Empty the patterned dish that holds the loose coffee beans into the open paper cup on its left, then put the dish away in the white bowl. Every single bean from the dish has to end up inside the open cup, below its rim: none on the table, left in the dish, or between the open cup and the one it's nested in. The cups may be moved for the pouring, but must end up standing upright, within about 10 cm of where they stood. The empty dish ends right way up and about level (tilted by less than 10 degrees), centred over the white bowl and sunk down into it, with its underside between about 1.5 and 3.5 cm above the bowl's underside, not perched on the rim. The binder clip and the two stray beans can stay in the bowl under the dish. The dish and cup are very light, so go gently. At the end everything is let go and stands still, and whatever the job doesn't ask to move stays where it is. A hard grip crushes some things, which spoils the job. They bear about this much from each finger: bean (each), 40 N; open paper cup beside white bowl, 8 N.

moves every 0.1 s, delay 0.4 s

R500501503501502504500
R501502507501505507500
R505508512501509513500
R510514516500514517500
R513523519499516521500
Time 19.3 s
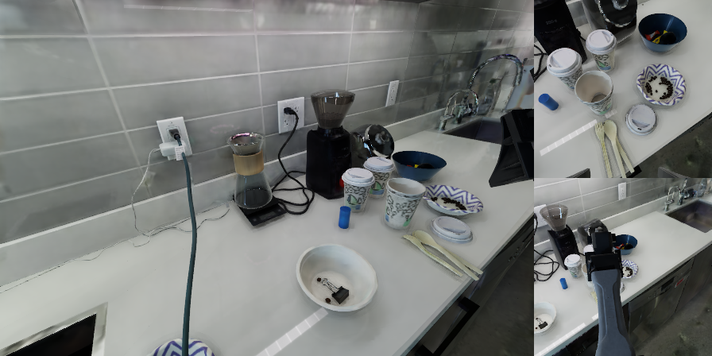C528 R604552333497566575600501504073

R512533521496516523500
R512542521493516524500
R511545521493516524500
R511543520494516525494
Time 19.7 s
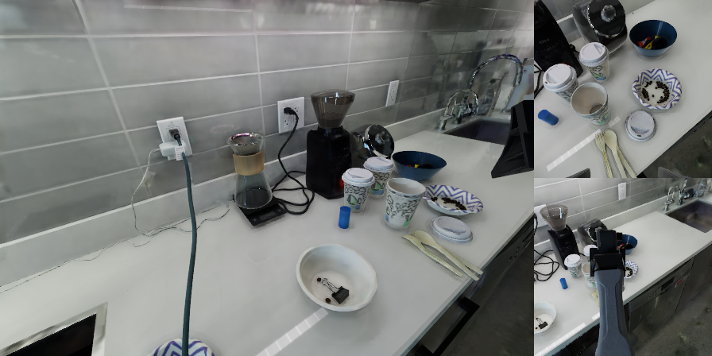C528 R608549337500560580599512491073

R512540519494517525494
R513539520495517525500
R513540520495517525500
R512542518494517525500
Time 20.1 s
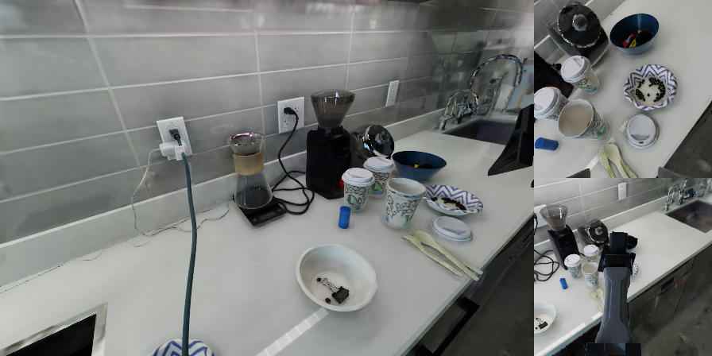C528 R614557343502562578591531474070

R512542518494517525500
R513542517494517525500
R513542516495517526500
R513543516495517526495
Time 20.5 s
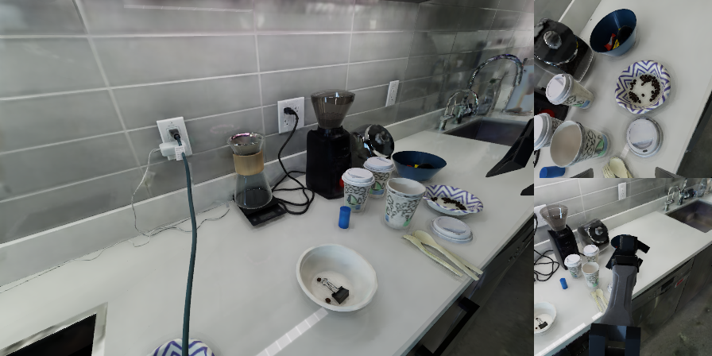C528 R619562348503563578579546460066

R513543516495517526495
R513543516494518526495
R513542516494518526500
R512542516495518525500
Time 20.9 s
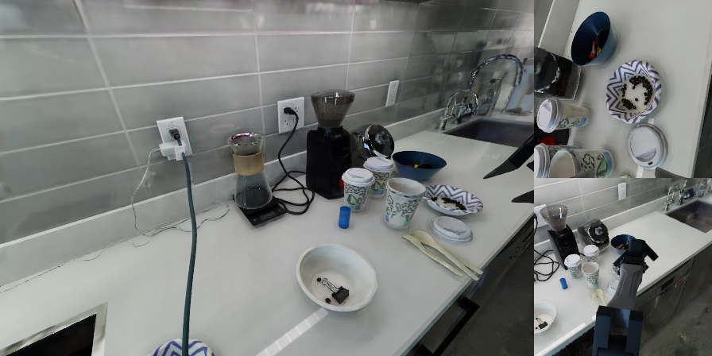C528 R626570355504564576557561445065

R509539515496516523500
R505532512497513519500
R502530510496510516500
R499531508496508514500
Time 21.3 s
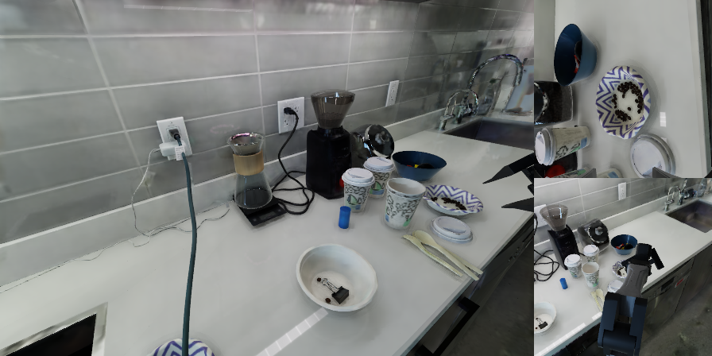C528 R631578360504567574533569436060

R499532506495507512500
R498531505495506511500
R498529503495505510500
R497530502495503509500
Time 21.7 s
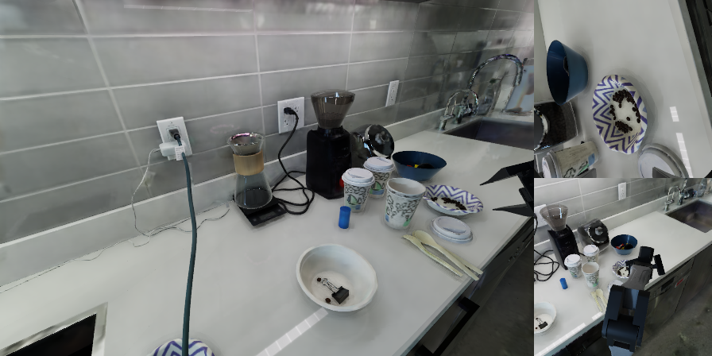C528 R633582364504567574518573433060

R496531500494502508500
R495532499493501507500
R494529498494500506500
R495526497494500506500
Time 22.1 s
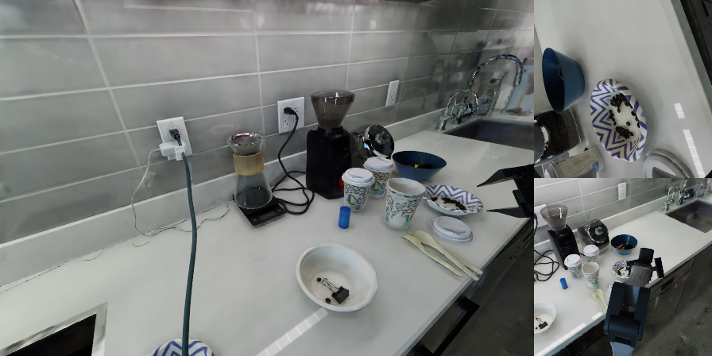C528 R634585366504567574509573433060

R495523497495500505500
R495523497495500505500
R495523497495500505500
R496523496495500505500
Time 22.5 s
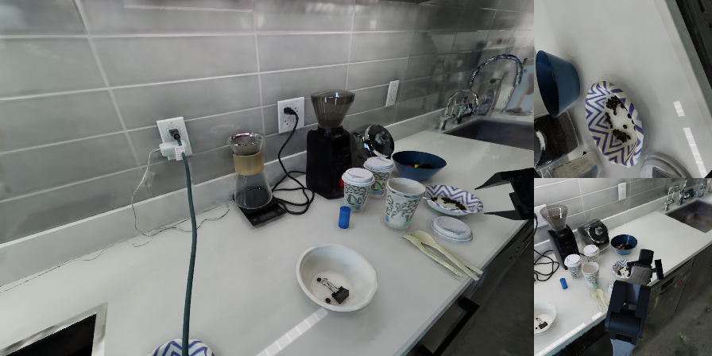C528 R634587367504568573506573431060

R496521496495500504500
R496515495496499503500
R496509496498499502500
R498505497
R498503498
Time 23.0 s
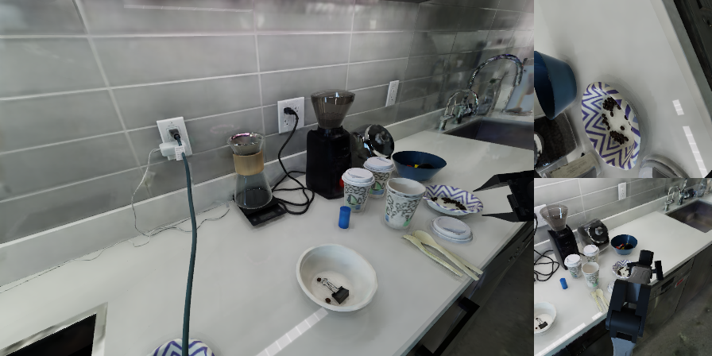C528 R634591367503570571504571430060

hold
hold
hold
R501501504
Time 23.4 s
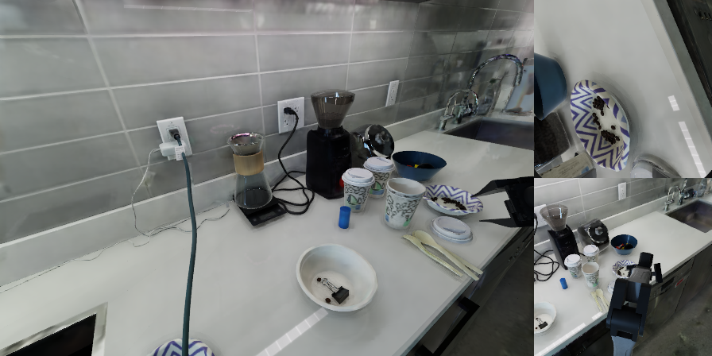C528 R633593366501571570503570429060

R502502507501501499500
R503506512
R504507517503501499500
R504507518503501499492
R503504520504501498492
R502500520504500498491
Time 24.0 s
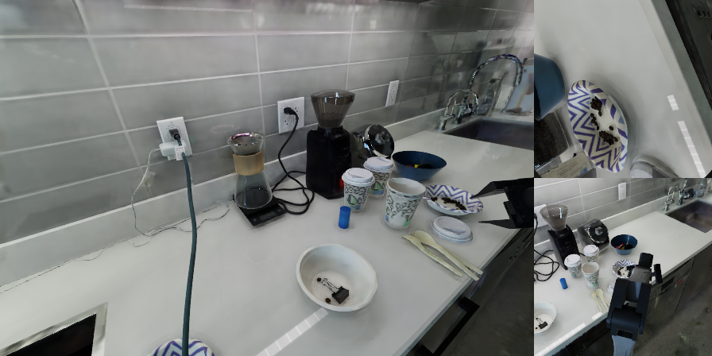C528 R633594367500572570503570428060

R501497520504500497500
R502496519504500497486
R502496517505500497494
R502499515503500497489
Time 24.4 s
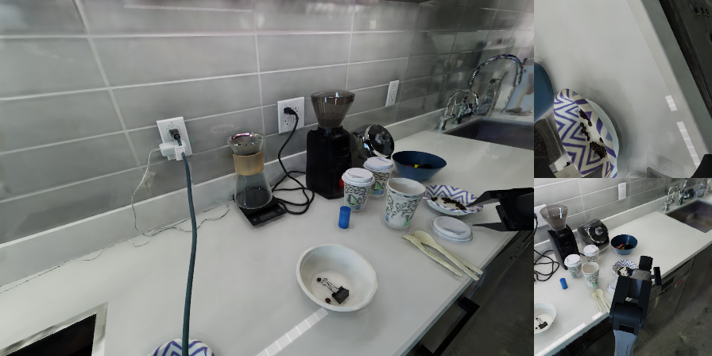C528 R634601369500573569501569427050

R501500511502500498500
R501498509502500498491
R501497508
R501497507
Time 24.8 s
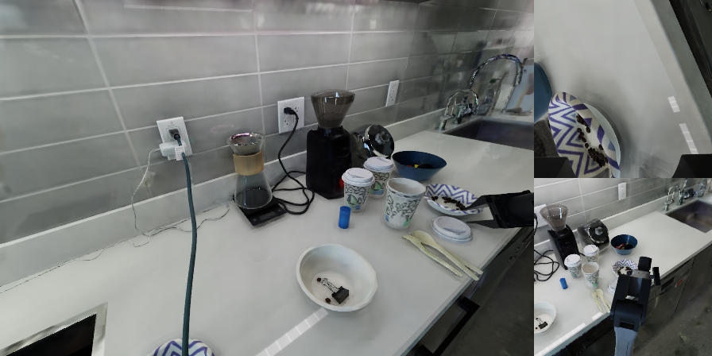C528 R633603372500572570502570428036

R500497506
R500498505
R500498505
R500498505500500499492
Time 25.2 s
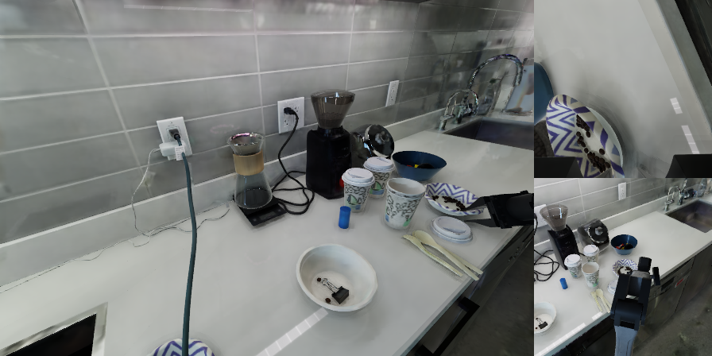C528 R634603373500571571502571429026

R501498504500501499492
R501499502499501499494
R501501499498501499505
R502501499
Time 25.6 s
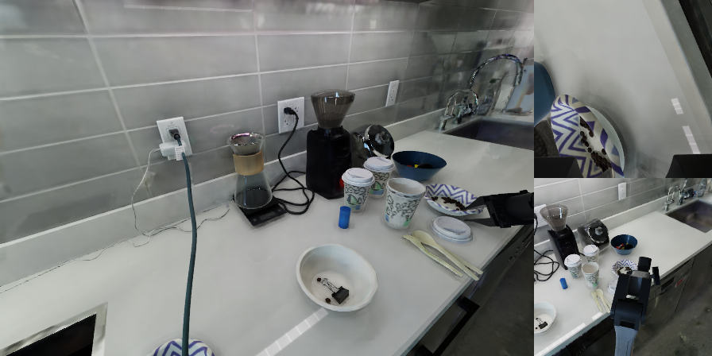C528 R634603374500570571503571430023

R502500498
R501500498
R500500498499500500494
R500500498499500500494
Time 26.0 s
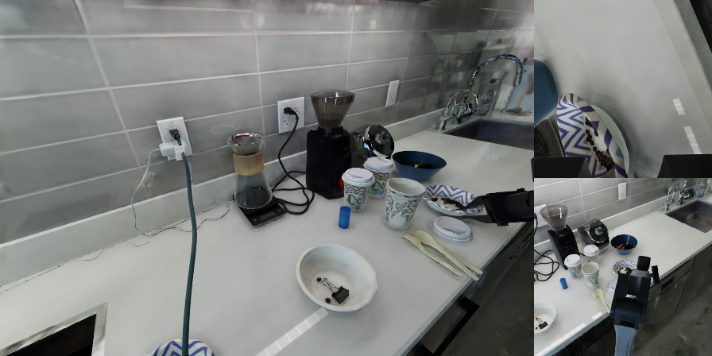C528 R633603374500570572503572430019

R499500498
R499500498
hold
hold
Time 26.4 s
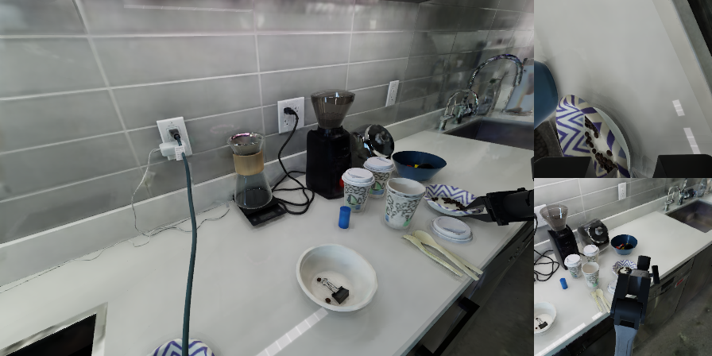C528 R634603375501570571503571430010

hold
R499500499
hold
hold
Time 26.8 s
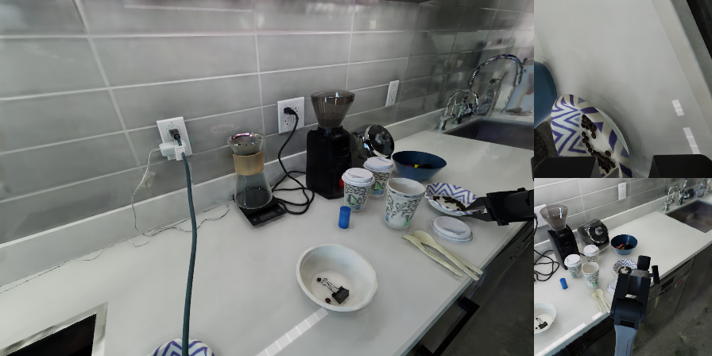C528 R634603374501571571503571429011

hold
R500499500501500500496
hold
hold
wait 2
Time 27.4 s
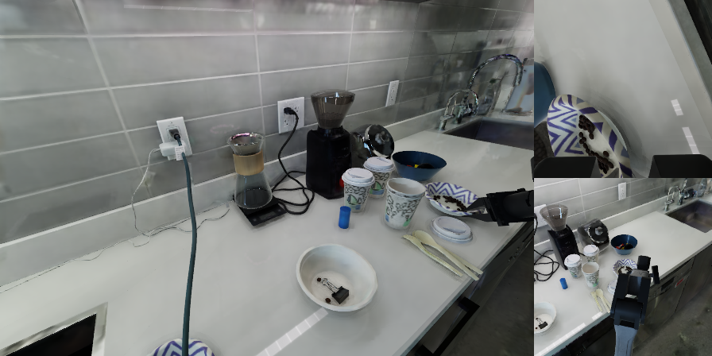C528 R634603374501571571503571429011

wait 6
R500500500500500500491
R500500499500500500491
R500500499500500500491
hold
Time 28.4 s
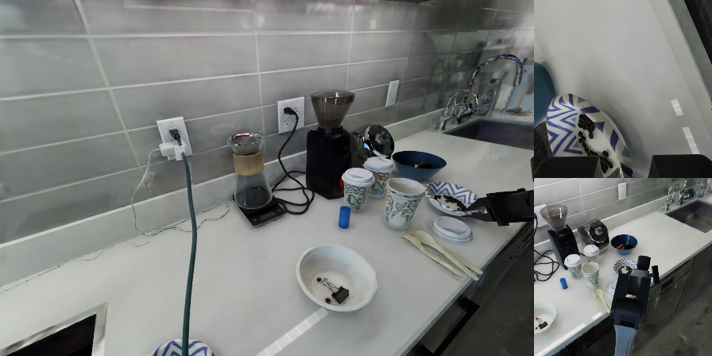C528 R634603374501571571503571429009

hold
R500497499
R500493499
R500486499
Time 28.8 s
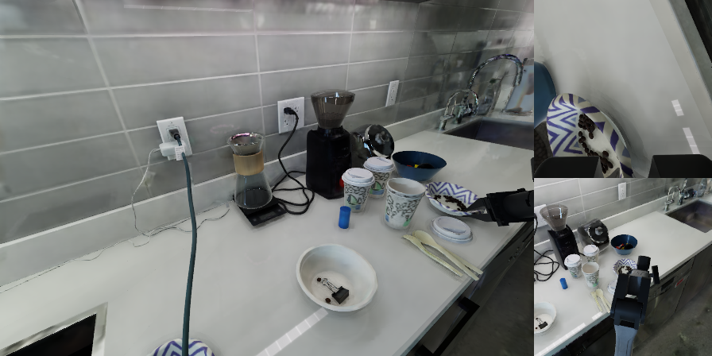C528 R634603374501570571503571430009

R500479499
R500470499
R500461500
R501458503
R502456505503500499491
R502462506504500499492
R502469506504500499491
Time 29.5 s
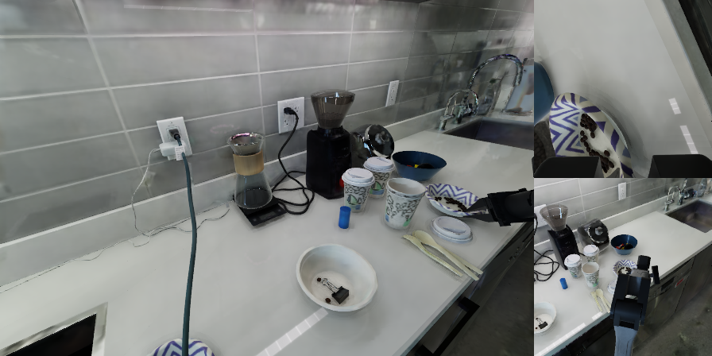C528 R633602373501572569502569428009

R502474506504500499491
R502476507504500499492
R502475508505499498491
R502476508506500498492
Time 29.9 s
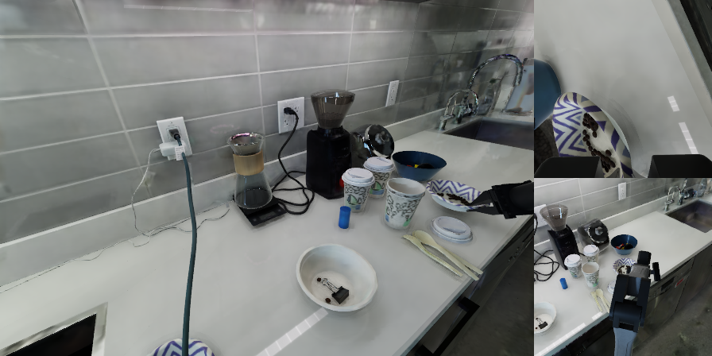C528 R633597372501573568502568427009

R501482505505500499492
R500491502
R500498502
R500502502
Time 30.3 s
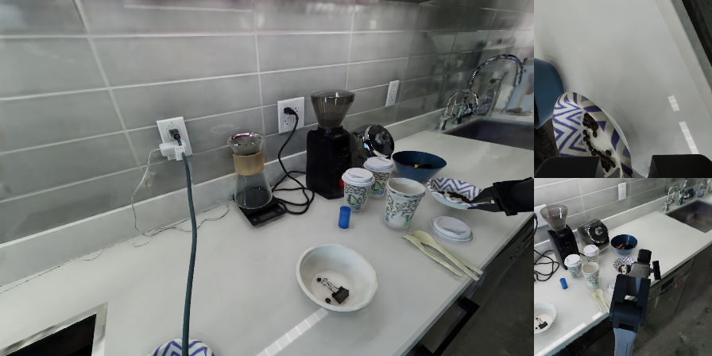C528 R634593373501572569503569428009

R500502502
R500502502
R500502502
R500502501
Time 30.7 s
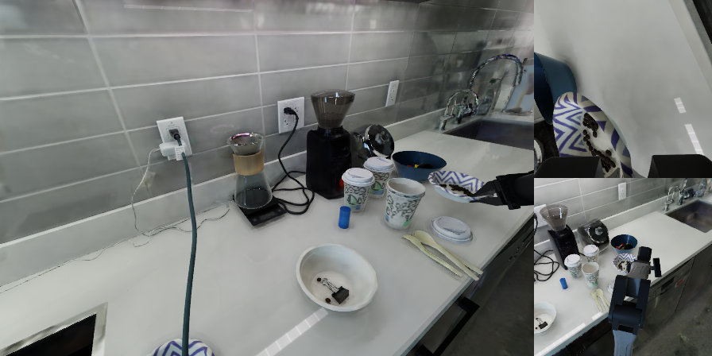C528 R634590373502571571503570429009

R500502501
R500502501
R500502501
R500502501
R500502501
R500502501
R500502501
R499502500
R500503500
R500503500
R500503500
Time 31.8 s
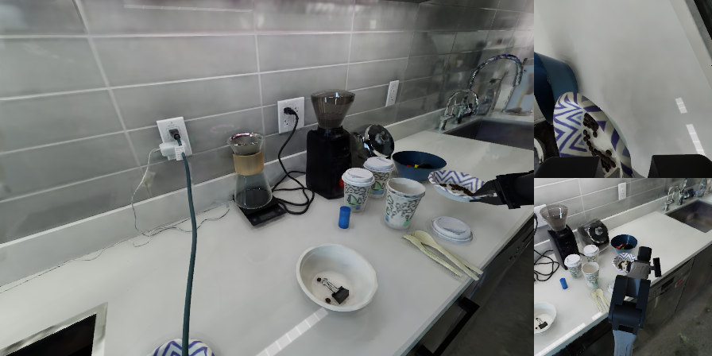C528 R634590374502570571503571430009

R499496498498498497492
R499489497497496495492
R496470494495493490492
R492455489493491487492
R486446483490489485492
R482445475488488484492
R478456468487488483492
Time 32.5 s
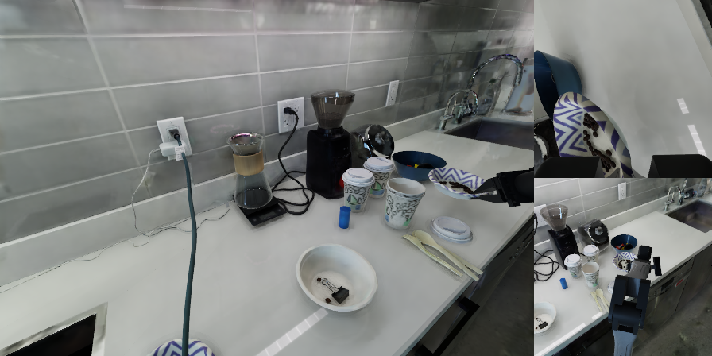C528 R634587375502569572505572431009

R476469462486487483492
R475486458486487482492
R474490458488487481492
R478488465492488480492
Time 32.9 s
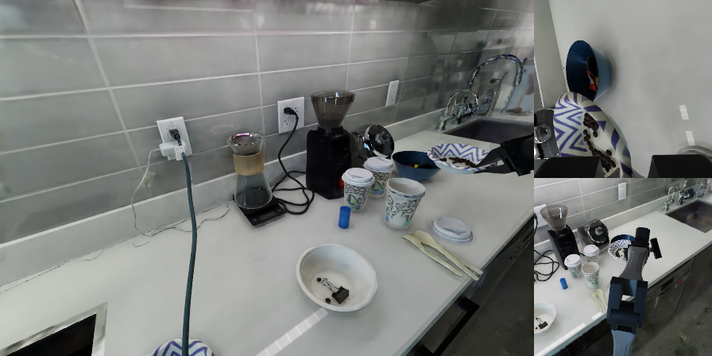C528 R631567377503568573521571433009

R482485472496489478492
R488486481498491477492
R492489487499492477492
R494492490500493477492
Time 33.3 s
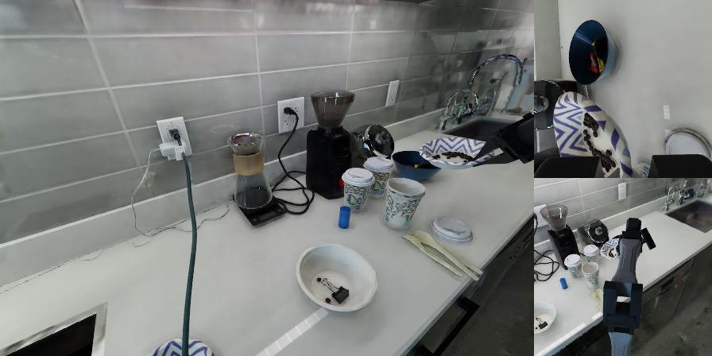C528 R622561371503573569540562432009

R494490492502493476492
R494488494505493476492
R493486495506493476492
R495485496507493476492
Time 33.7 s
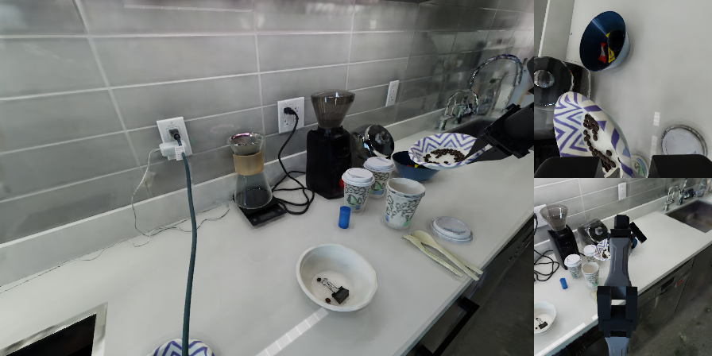C528 R615559369508572569559553439009

R497485497508494476492
R501486497508495477492
R503486496509497477492
R505485496509499478492
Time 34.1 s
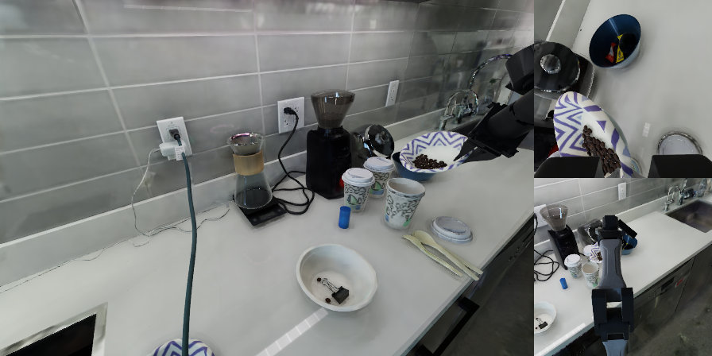C528 R609557370513567573573543447009

R505485494509501479492
R504484494509502480492
R504485492509503480492
R504487491508504482492
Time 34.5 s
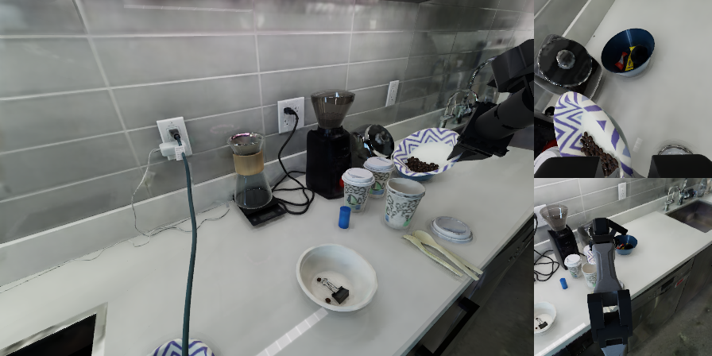C528 R607557370519559578583532455009

R504488490507504483492
R505488491506504486492
R505490491504503490492
R505492490503502492492
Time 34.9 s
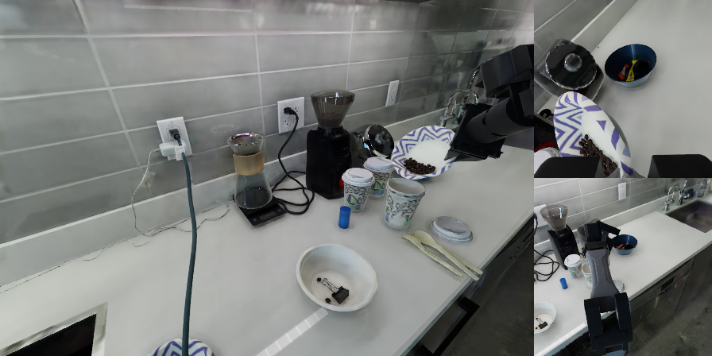C528 R605557370526552582588523458009

R504494489502502494492
R504494488501502494492
R504493490501502495492
R505492490501502495492
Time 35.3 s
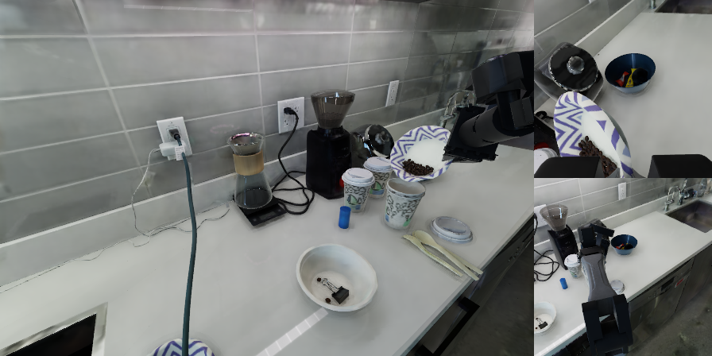C528 R604556370530546583589517458009

R506492490501502495492
R506492490501502496492
R505492490501502496492
R504493492501501496492
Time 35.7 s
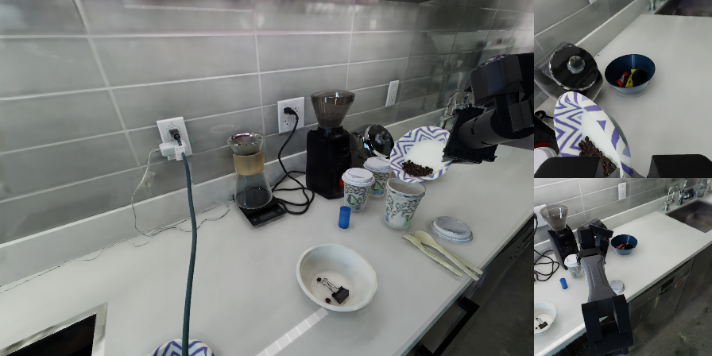C528 R603557369531546583590516458009

R503496495
R502500498
R501503500
R500504500
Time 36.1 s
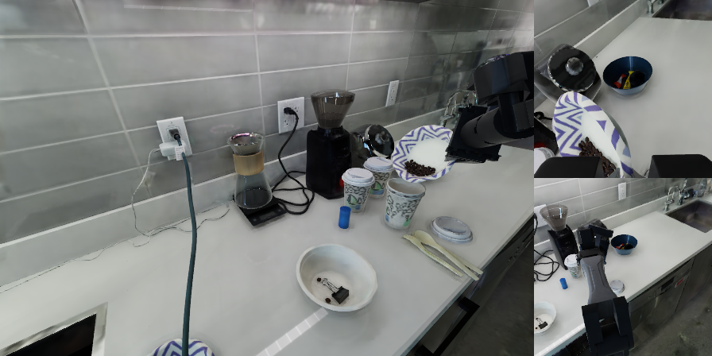C528 R604555367533544584590514458009

R500504500
R499503501
hold
hold
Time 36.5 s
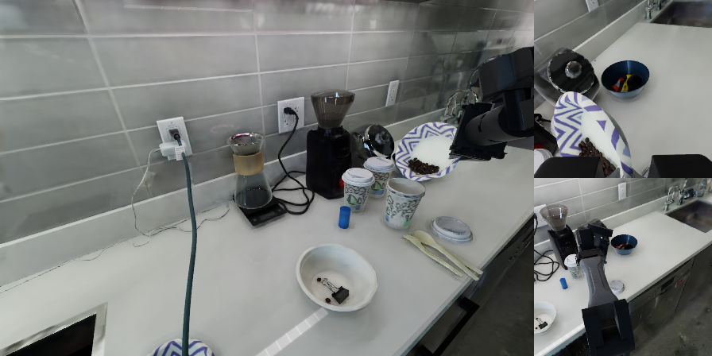C528 R605554367534543584590512458009

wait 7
R500498502501500499492
R500497502503501497492
R499496502504501495492
R499497501504501492492
R500501498503501491492
R501502496503501490492
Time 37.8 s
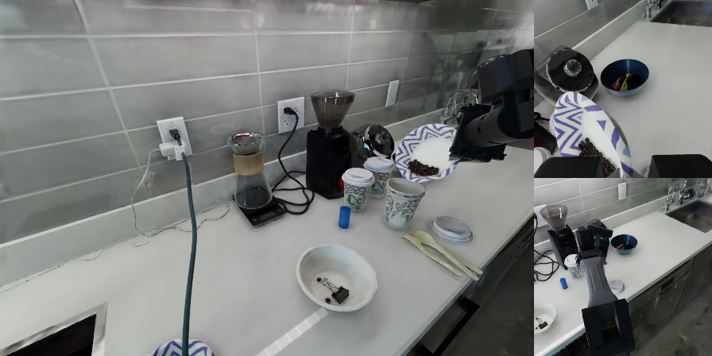C528 R605554367534543584590512458009

R502500495503502491492
R502496494504502491492
R503492494505502492492
R503491494505502493492
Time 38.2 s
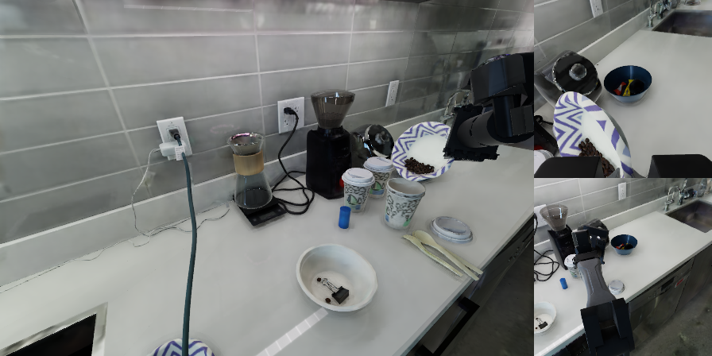C528 R603554368535538585591508459009

R503490493505502493492
R503490493505502493492
R502491493505502493492
R503491493504502493492
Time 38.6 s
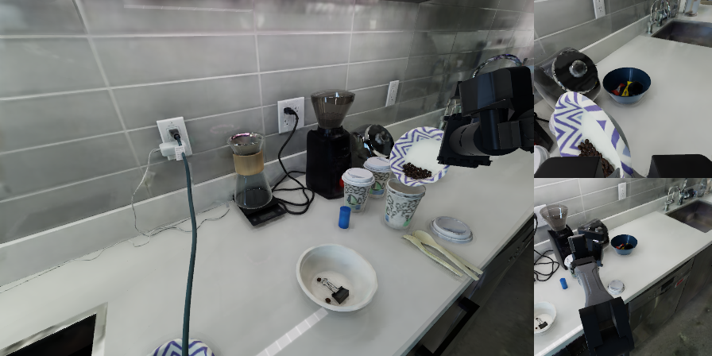C528 R601557367538534586591501459009

R503491493504502493492
R503490493504502494492
R503490492505502494492
R503490493505502494492
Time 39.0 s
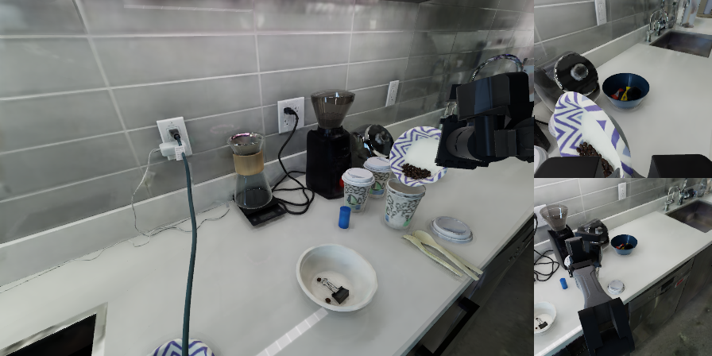C528 R600556367540529587591497459009

R503491492504502493492
R502490493504503493492
R502491493504503493492
R503491493504502494492
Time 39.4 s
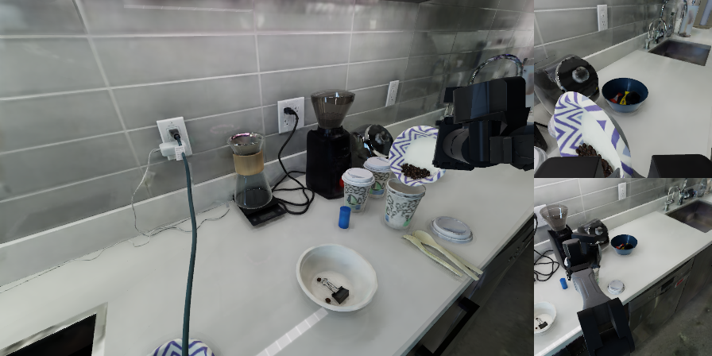C528 R600555367541525588591493459009

R503493492504502494492
R504493492504502494492
R503492492504502493492
R502490492505502493492
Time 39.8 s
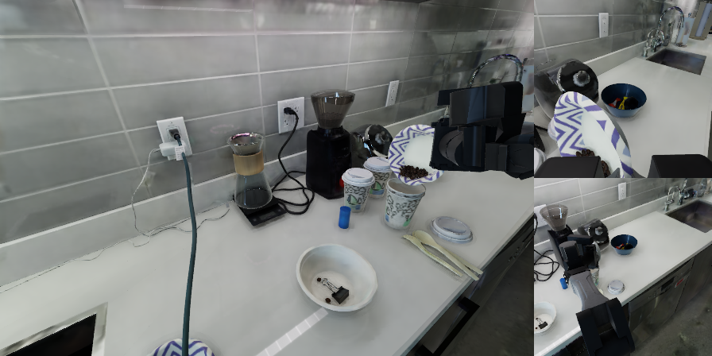C528 R598554366543520588590489459009

R502490492505502494492
R502490492505502494492
R503491492504503494492
R503491492504503494492
